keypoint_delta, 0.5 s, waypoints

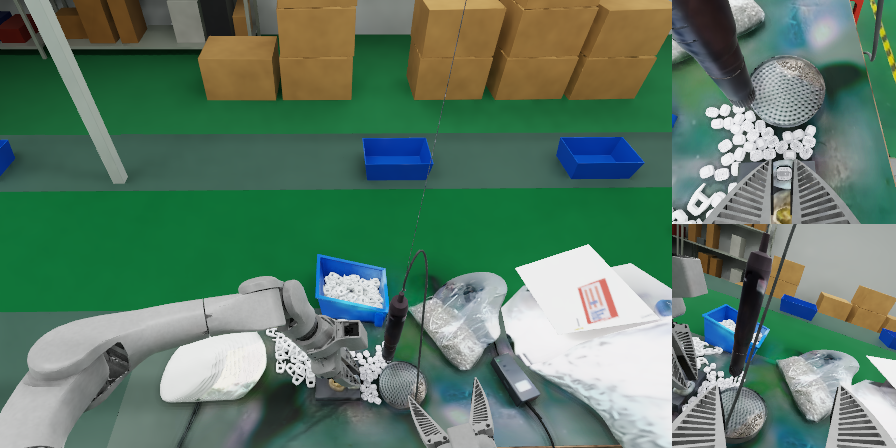R 215 809 329, -3 39 92, 95 -28 15, 119. L 49 938 420, 42 91 0, 0 0 -100, 20. Camera 984, 1 72 70, 100 -1 0

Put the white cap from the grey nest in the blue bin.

L500490500500499492500499506
